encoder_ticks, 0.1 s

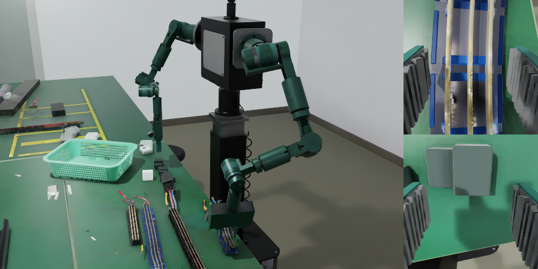R joints -70 71 39 -104 28 100 85, 270 -218 107, 0 0 -100, -28 -96 0, 46. L joints 101 56 -85 -81 -62 70 98, 225 528 37, -9 -41 -91, -98 22 0, 44. Torso joints 55. Base. Camera 792 1724 907, -34 -88 -34, -93 36 0
1247,2852,2489,867,2366,3182,3018,46,3194,2686,1082,1128,1339,2846,3164,44,55,0,0,2048

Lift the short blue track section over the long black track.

1247,2852,2489,867,2366,3182,3018,46,3192,2688,1083,1131,1340,2846,3165,39,55,0,0,2048
